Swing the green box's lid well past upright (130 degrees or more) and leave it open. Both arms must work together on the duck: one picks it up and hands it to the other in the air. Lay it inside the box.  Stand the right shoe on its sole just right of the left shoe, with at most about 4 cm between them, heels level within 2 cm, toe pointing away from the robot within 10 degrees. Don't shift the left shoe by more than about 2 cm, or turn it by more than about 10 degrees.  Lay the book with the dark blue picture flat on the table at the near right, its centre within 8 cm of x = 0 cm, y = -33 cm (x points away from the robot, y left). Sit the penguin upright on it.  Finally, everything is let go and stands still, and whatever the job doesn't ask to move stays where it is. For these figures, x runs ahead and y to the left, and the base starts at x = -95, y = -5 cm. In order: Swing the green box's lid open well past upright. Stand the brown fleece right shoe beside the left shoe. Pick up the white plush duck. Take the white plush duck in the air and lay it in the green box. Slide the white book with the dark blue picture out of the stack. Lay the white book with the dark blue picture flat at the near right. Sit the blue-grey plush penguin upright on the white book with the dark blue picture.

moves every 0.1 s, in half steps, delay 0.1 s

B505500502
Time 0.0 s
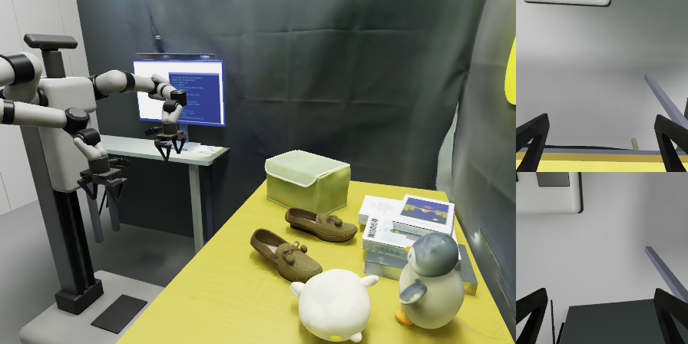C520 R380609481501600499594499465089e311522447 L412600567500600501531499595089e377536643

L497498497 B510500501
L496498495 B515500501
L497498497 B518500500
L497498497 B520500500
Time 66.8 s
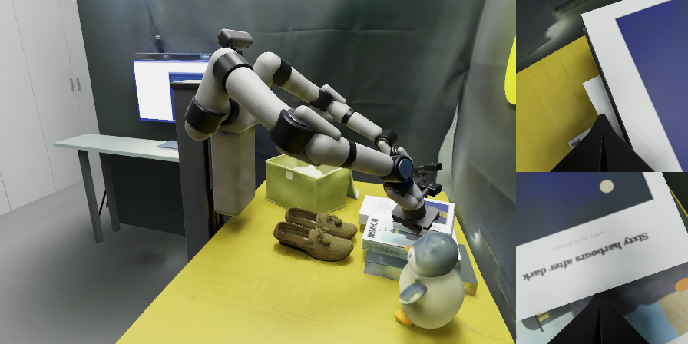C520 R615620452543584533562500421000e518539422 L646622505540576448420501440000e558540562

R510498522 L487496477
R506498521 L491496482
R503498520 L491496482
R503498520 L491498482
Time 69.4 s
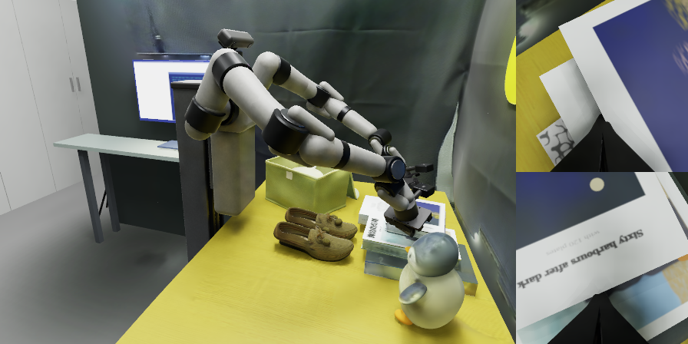C520 R607620449544585529559497420000e513538416 L635621501536577447416502446000e556537567

R446492509506498500500 L444490467496518499500
R443492506 L438490465494520500500
R442494504 L438492463494520500500
R444494503504500499500 L438492463496520499500
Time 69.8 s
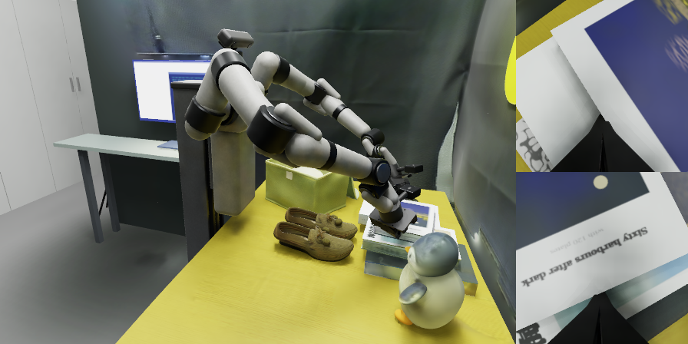C520 R596620446543585529559498419000e505535410 L625621499530577443411502455000e554535571

R442494504 L436490464496522499500
R439494503506498500500 L437490465494522500500
R455492505506498500500 L453490470494518500500
R470492506 L468492475494512502500
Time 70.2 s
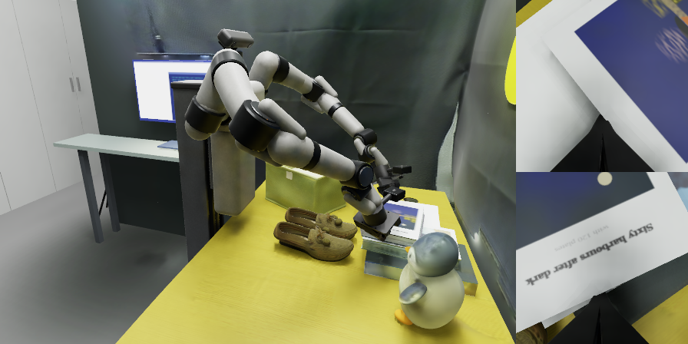C520 R585621444544585529558498419000e497532406 L615621496524576440406502465000e552532573

R487490511 L482492481496508499500
R496490512 L488492483496506499500
R501490515 L493492486
R501490515 L495492485
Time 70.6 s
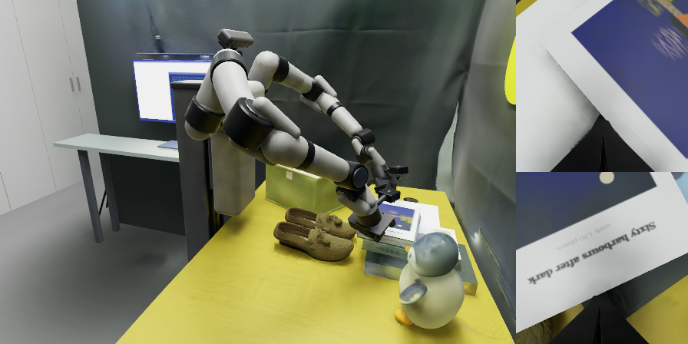C520 R583621443544585529558498419000e495531405 L612621495522576439405501467000e551532574

R501490515 L495492485
R501490515 L495492485
R501492515 L495492485
R501492515 L495492485
R503494514 L495492485
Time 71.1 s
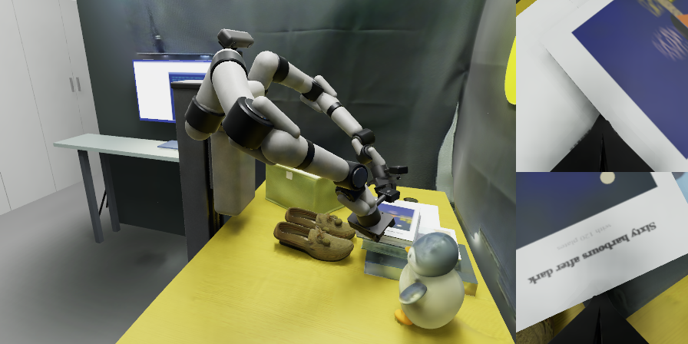C520 R582621443543585529558498419000e495531405 L612621495522576439405501467000e551532574

R501494515 L495492485
R500494513 L495492485
R500494513 L495494485
R501494515 L495492485
R500494513 L495492485
R501494515 L495492485
R501494515 L495492485
R497494514 L489492483496506499500
R492494513 L482492479496506499500
R477494508 L465492472496512499500
R465494502 L450492467496518499500
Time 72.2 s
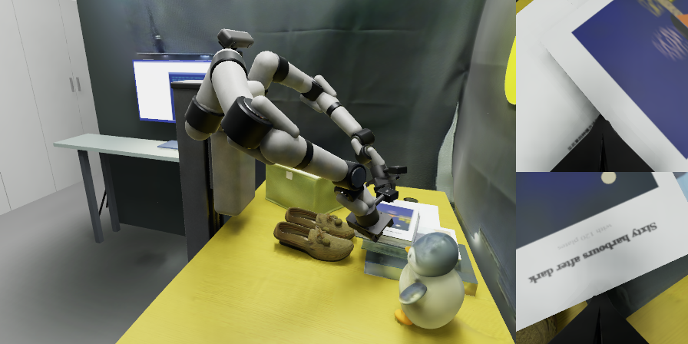C520 R581621443543585530558499419000e494531405 L611621495521576439405502469000e551532574

R470492500 L454492466496516501500
R481492500 L465490468494512502500
R485492493 L486488486494508500500
R486490484 L499490503494508500500
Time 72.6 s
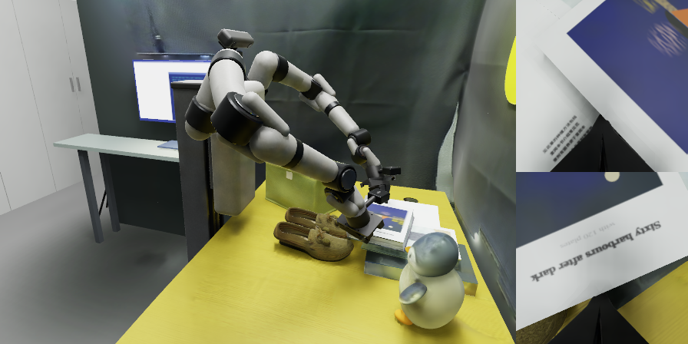C520 R574621442543585530558500419000e489528403 L606621493517577438403501474000e550530575

R484468472 L516468520496504499500
R481446458 L529450534
R477412453 L518428521507502483540
R472394446494506500500 L503422509514504467540
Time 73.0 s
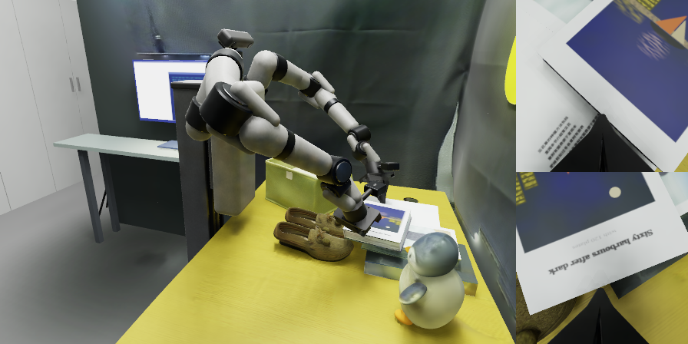C520 R571613441543583534561501421000e483522402 L604615493513575435402499480004e549527576

R462376448494506502500 L471436489523510451540
R454374444494506502500 L457454481528514441540
R456378443494506502500 L448460474528516437540
R461386446496506499500 L452460468529516434532e507496483
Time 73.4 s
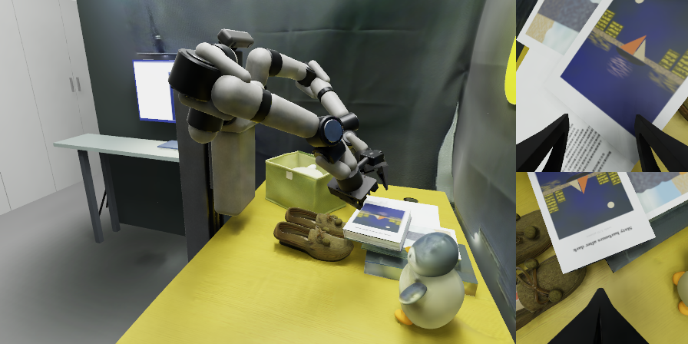C520 R564590436543584534561501421000e470508404 L595604489531577445406532492064e547519577

R472428459496506499500 L444464452531520427515e527522463
R482466468496506501500 L433476443532522423505
R489494481498506505500 L426502448531520433500
R492502484499504503500 L430516453525516444500
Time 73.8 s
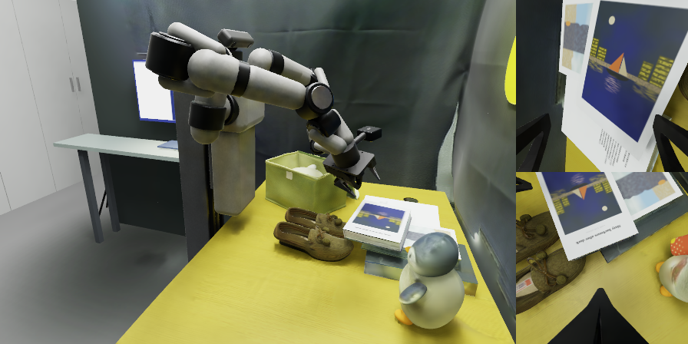C520 R560577432544584533560500420000e460501407 L581598479561565455435574518087e551527571

R497500480 L466550472517508464500
R497500480 L493572479506504481500
R496502482497504503500 L518568496503498490500
R496502482497504503500 L515556505
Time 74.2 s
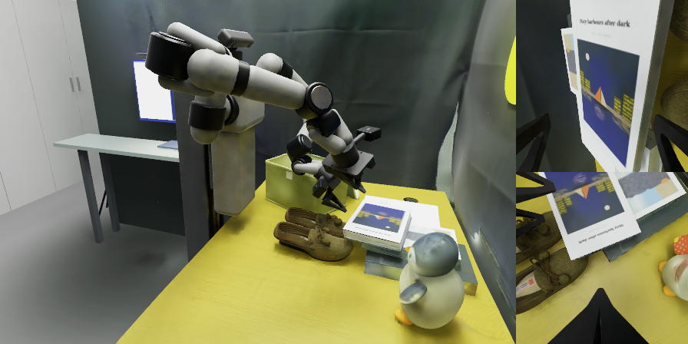C520 R560577432543584534560501420000e460501407 L573607472570556456453583529087e554549562

R497500486 L514528503e488528509
R498500488 L513508502e491518510
R498498490 L512504509
R500500494 L514500510
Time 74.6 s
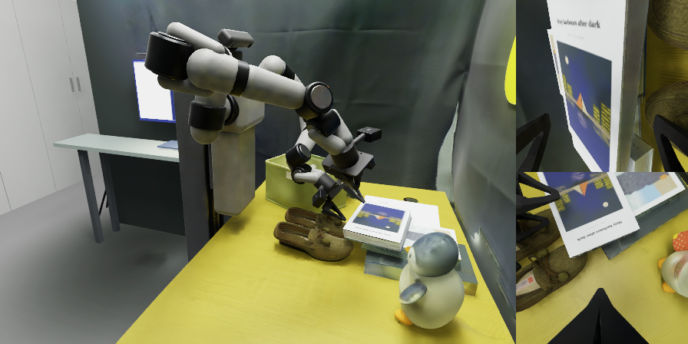C520 R560577431543584533559501419000e460501407 L573613471570556455453583530087e553554562

L514500510
L515500512
L513498508
L511500507
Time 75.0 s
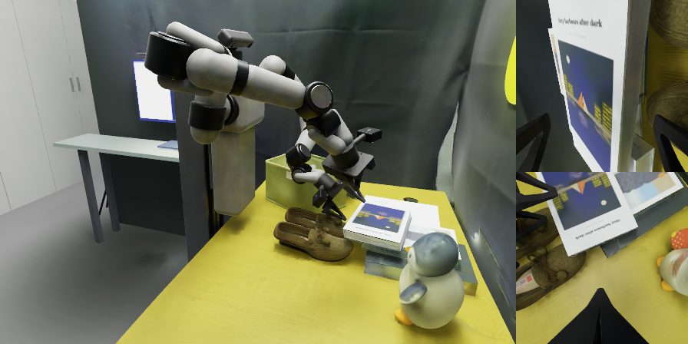C520 R560577430543584532559501419000e460501407 L574612471570556456453583530087e553554562

L505500502
L503500503
hold
hold
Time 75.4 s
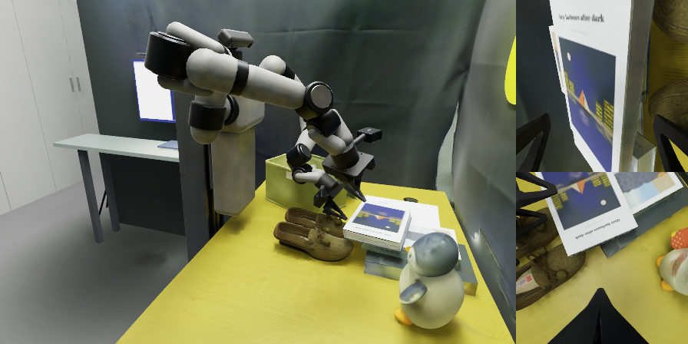C520 R560577430543584532559501419000e459501408 L574612472571555456453583530087e552554562

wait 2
R481490471503500497500 L507500514499490498500
R464482441504498492500 L516502528500480500500
R437470397509500488500 L533522522499478503500
R421468373510498488500 L547538507499480504500e482554498
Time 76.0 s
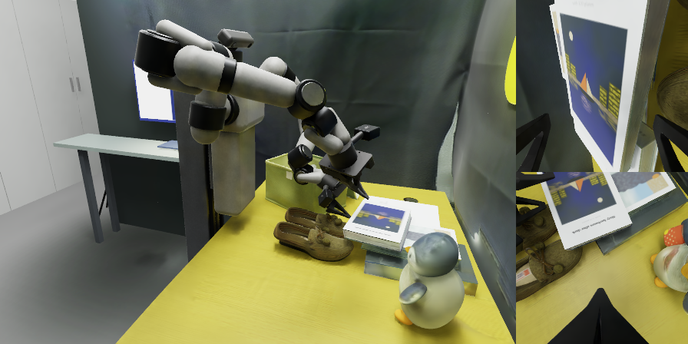C520 R556574423546582535561500421000e453500410 L578612476576554463453584525087e551557563

R405466353510500488500 L552544492501488502500e486548490
R402466352512498487500 L540542481
R403470360512498487500 L515528478498504505500
R406472364510498488500 L507510485
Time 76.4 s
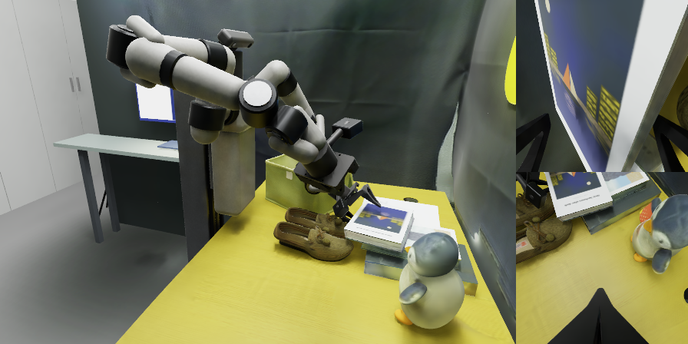C520 R539565395552574542563499423000e439498415 L589620477579554470451584522087e549564562

R431474395511496490500 L496504489e490518501
R448482421510498492500 L494502489e487522505
R473496467507498495500 L489504493499500504460
R496504495 L490506495499500504460
